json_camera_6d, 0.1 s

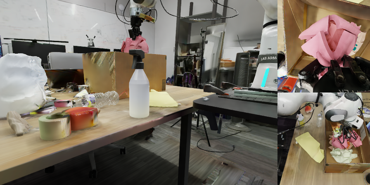R -26 -337 1107, -5 97 23, -54 17 -83, 17. Camera 199, 0 -98 -18
{"arm": {"position": [-0.026, -0.337, 1.107], "rotation": [0.842, 0.167, -0.512, -0.537, 0.168, -0.827], "gripper": 0.017}}

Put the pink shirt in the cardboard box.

{"arm": {"position": [-0.033, -0.297, 1.131], "rotation": [0.844, 0.160, -0.513, -0.534, 0.159, -0.830], "gripper": 0.000}}
